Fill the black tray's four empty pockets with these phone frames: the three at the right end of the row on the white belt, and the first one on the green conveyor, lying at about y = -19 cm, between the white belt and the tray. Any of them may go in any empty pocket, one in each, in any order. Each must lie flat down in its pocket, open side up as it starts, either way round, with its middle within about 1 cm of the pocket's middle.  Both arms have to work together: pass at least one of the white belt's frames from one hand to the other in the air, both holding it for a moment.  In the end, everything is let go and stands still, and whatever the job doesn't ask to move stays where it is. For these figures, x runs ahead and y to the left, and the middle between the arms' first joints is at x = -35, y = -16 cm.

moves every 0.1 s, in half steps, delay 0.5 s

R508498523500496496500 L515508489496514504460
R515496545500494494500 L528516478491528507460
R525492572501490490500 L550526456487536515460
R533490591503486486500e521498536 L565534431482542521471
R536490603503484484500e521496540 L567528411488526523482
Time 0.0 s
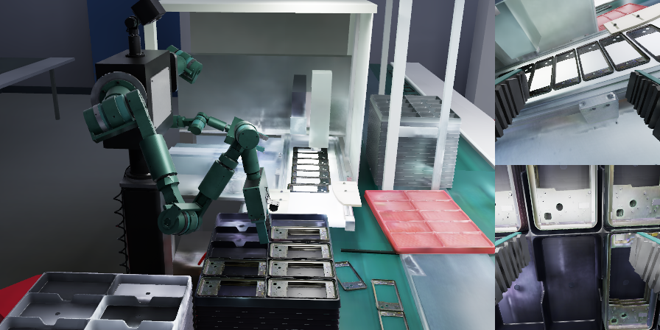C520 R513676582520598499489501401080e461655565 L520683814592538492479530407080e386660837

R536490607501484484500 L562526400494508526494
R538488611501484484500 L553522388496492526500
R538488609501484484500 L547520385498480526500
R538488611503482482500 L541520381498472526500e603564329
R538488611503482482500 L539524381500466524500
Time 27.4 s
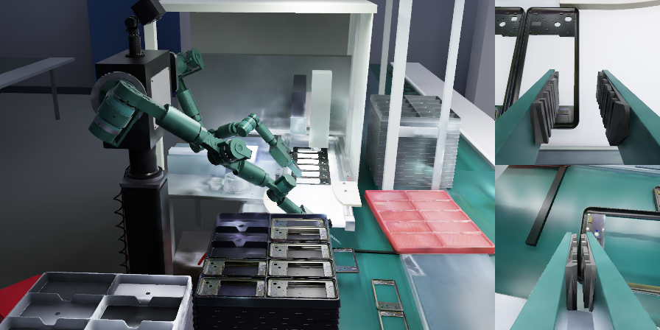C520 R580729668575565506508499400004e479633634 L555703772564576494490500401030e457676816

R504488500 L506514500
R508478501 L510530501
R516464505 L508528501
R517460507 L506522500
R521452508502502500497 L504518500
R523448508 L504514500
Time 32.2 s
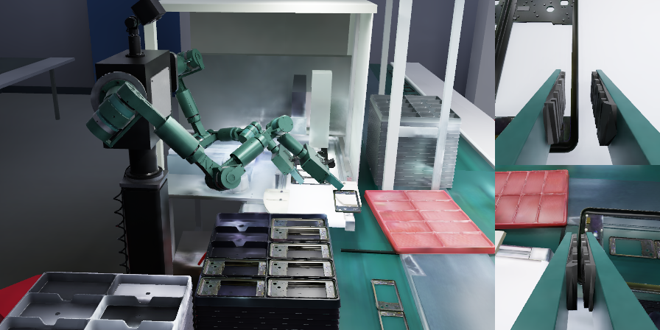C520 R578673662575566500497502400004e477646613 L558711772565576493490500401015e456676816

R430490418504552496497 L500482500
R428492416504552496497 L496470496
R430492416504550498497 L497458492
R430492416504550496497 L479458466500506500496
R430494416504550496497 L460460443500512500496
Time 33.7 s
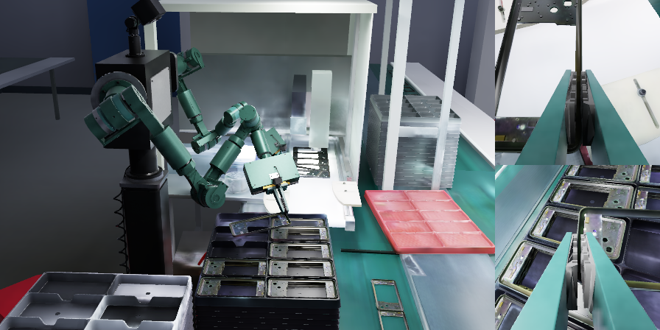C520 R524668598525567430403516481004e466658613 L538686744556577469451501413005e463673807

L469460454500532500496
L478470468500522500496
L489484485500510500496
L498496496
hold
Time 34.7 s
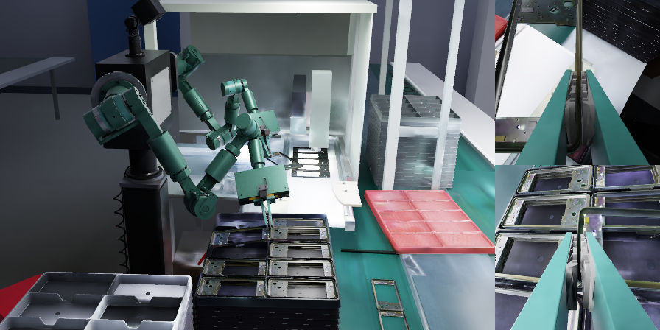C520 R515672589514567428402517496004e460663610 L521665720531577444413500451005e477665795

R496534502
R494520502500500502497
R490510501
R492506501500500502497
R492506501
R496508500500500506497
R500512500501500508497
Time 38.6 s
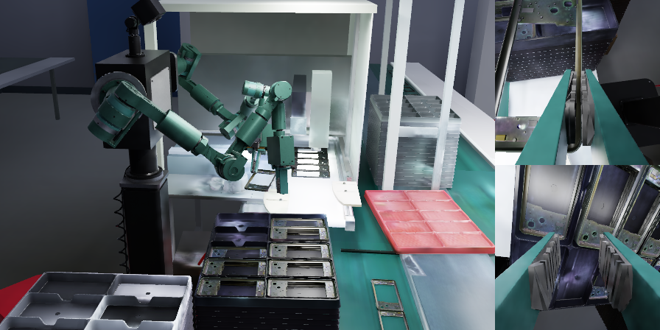C520 R527663628505596472526472408030e484636616 L505665678484577438403500525005e493644778

R502498502500498500500e502498500
R507496511500490498500e504492496
R514492521502480498500e509486493
R518490531502472498500e511480491
R517488539502466496500e513476487
R515488545504462498500e515472485
R510490551506458500500e517468483
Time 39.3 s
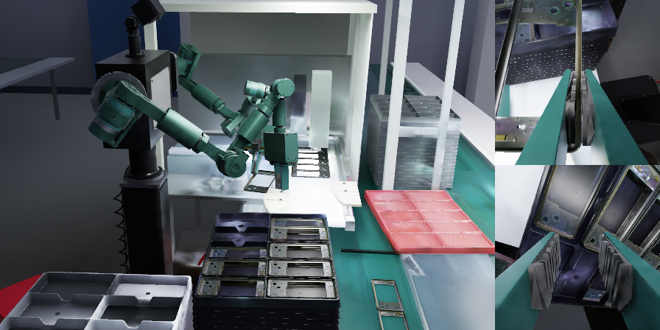C520 R527661633506597476542476412030e486633616 L506665676483577439404501528005e495642777

R504490552506458502500e518464479
R494494550506458504500e518460479
R486496547506460506500e516462479
R481496541505464508500e516460479
R475498534507468511500e514460479
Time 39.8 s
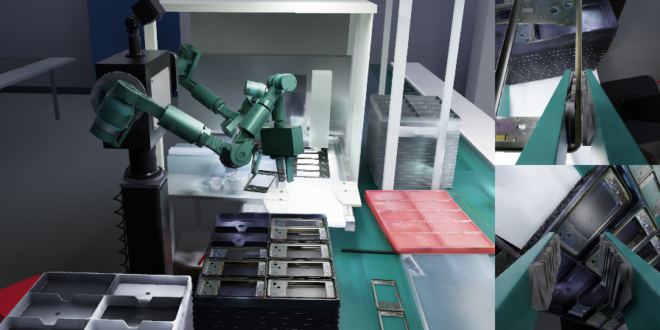C520 R531659644513598483565478427030e489627614 L506665676483577439404501528005e495642777

R472500528507472513500e512462479
R472500522505476512500e509464483
R475498516505482512500e507468486
R479498510503488510500e505474486
R485498507504492506500e505482490
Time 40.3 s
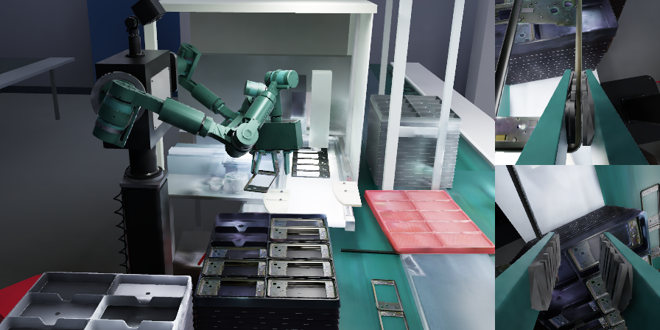C520 R528658657511599494589487455030e493617608 L506665676483577439404501528005e495642777

R492498503502494504500e503490492
Re500496498
hold
hold
hold
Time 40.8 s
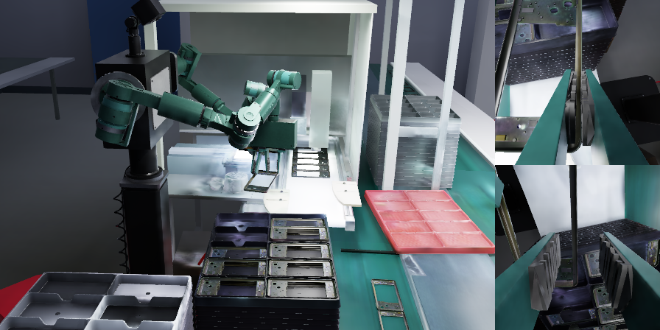C520 R521658662501600500596499472030e495609604 L506665676483577439404501528005e495642777

hold
R500516502
R500530502502502500500
R500536502
R502538502500504500500
R500532500 Le515490513
R500526500 Le517488515
R500514500500500500470
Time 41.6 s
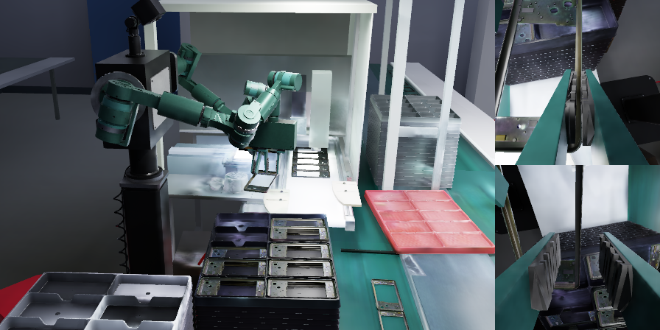C520 R520659662500600501596500473030e495609603 L506665676483577439404501528005e495642777

R500504500500500500470
R500500500500500500480
R500500500500500500491
hold
hold
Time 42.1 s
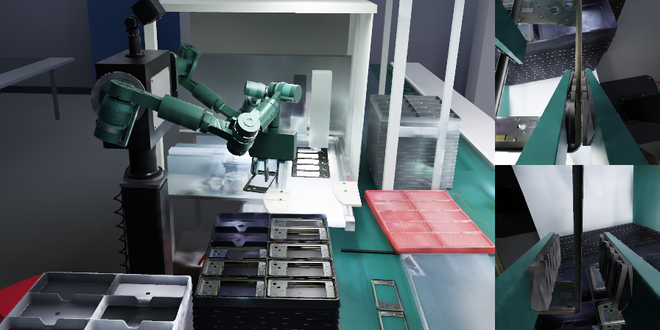C520 R520668663500600501596501471025e494614602 L505665676483577439404501528005e496641778

hold
hold
hold
hold
hold
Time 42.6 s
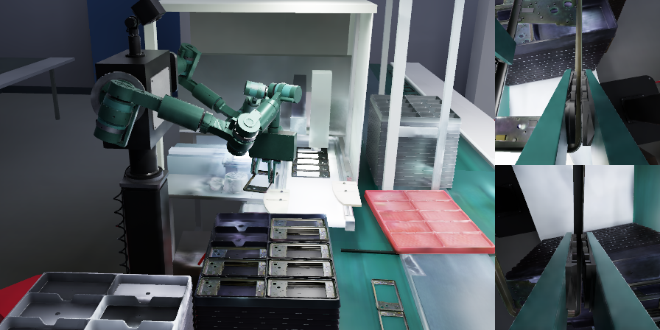C520 R520668663500600501596501472005e494614602 L505665676483577439404501528005e496641779

L500500500500498502526
L500500500500498500526
L498500500500500500519
L500500500500500500507
hold
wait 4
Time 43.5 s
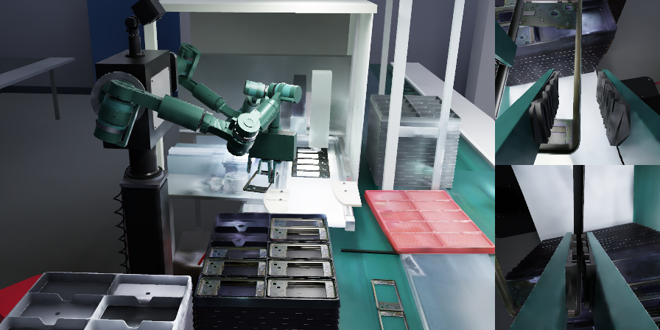C520 R520668663500600501596501471005e494615600 L505664676483577438404501527030e497641780

R498502476 L507482515500494500500
R496504452 L514466529500488500500
R484508427500520502496 L533482561500472500500
R475510410500538502496 L550500586500456500500
R467514407500548502496 L557520599500448500500
R461514411500556504496 L557532601500444500500
R458514417500558504496 L555542600502444500500
R458514421500558504496 L555544598502446498500
R458516423500556506496 L553546600500448498500
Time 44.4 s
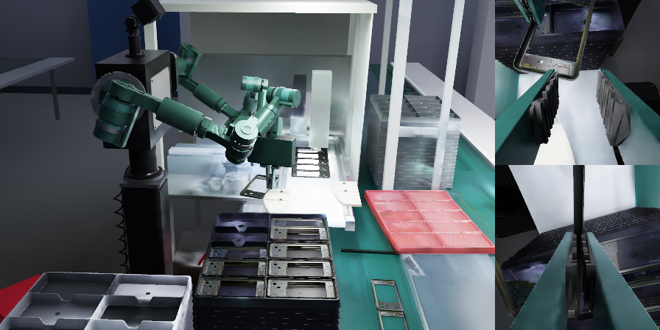C520 R518669651499600501592501461005e493617591 L510660685493577436401500511030e497644786

R458516425500556506496 L548546602500450500500
R457518427498558504496 L546546602500454500500
R457520429498558504496 L546546602500456500500
R461524429498556506496 L542548604500458502500
R463528429498554506496 L540546603500460500500
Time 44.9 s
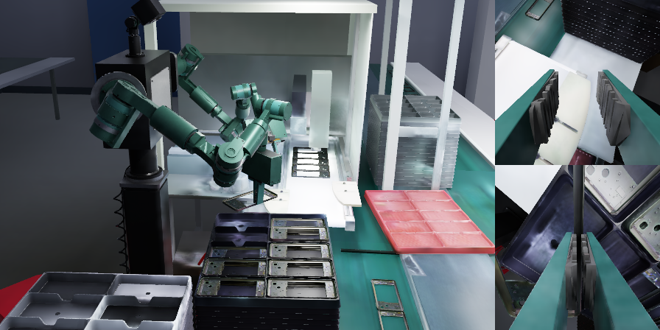C520 R507673628497600502558504419005e485625569 L525669712527576441409501459030e489657805

R474528444498536504496 L540548605502462500500e447526538
R485526459498518502496 L540546605502464500500e447522534
R494514477500508500496 L536546605500464500500
R498504494 L536546605500464500500
L536548605500466500500
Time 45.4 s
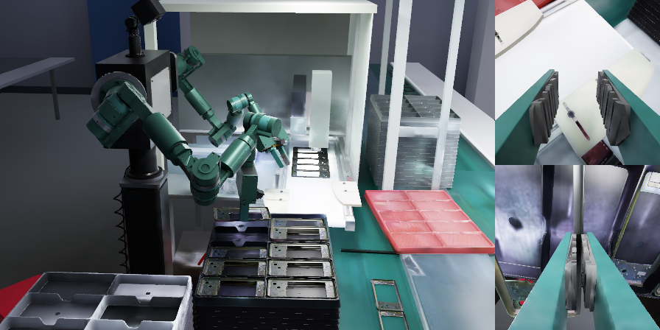C520 R496678609493600503506504400005e473629551 L538681740549576458434500424030e476667820

L536546605500468500500
Re502488496 L533542597500470502500
Re502488494 L527538588500474500500
L521528564500482500500
L515520545500486500500e488504499
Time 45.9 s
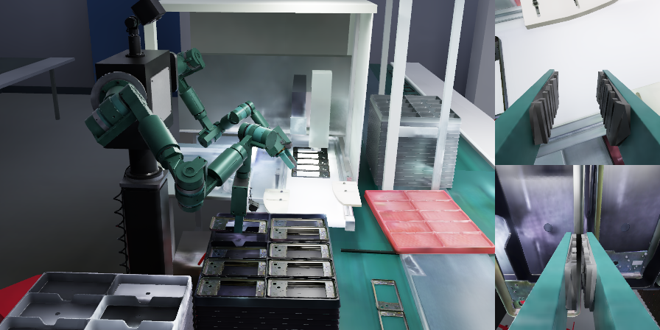C520 R493682601492600503493503400005e466629543 L550694771561576478467500406030e463671831

L506508521500492500500e490506493
L500502504
hold
hold
hold
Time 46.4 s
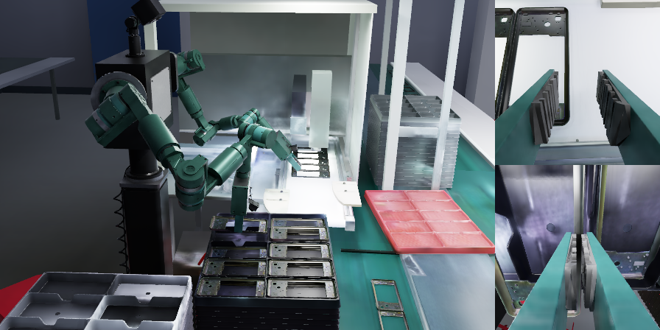C520 R493682602493600504494503400005e466628542 L558703792565576493489500401030e458672837

R498512496498500498496 L504514496
R499524492 L508528497
R500526494 L508528497
R502522498 L506524498
R504514500 L502518498
R508508501 L502514498502500500500
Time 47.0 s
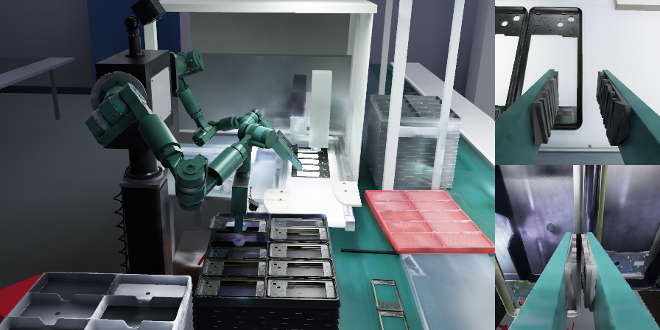C520 R493683602494600504493503400005e466628542 L558704793564576493490500400030e457672836

R508504499 L502510498
R510500501 L500506500
R506502500496500494496 L500506500
R500506500493500489496 L500504500
R498506502487500491496
